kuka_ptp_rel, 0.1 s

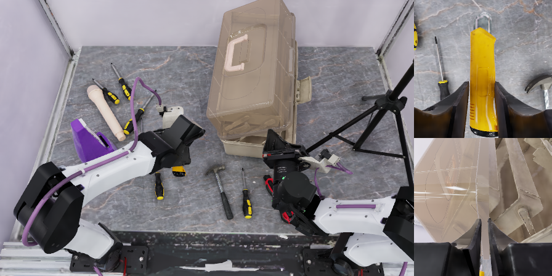R joints 58 74 16 64 66 55, 279 -125 200, 99 -13 4, -3 -48 -87, 10. L joints -41 83 52 -30 -26 -40, 273 136 87, 60 5 -80, 10 -100 1, 28. Camera -169 17 962, 50 3 -87, 2 -100 -3

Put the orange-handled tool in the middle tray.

R: PTP_REL {A1 0.41, A2 -0.34, A3 1.95, A4 -2.50, A5 0.18, A6 -2.11}
R: GRIP(0.0)
L: PTP_REL {A1 2.71, A2 -1.65, A3 0.70, A4 -2.39, A5 2.38, A6 2.21}
L: GRIP(0.0)
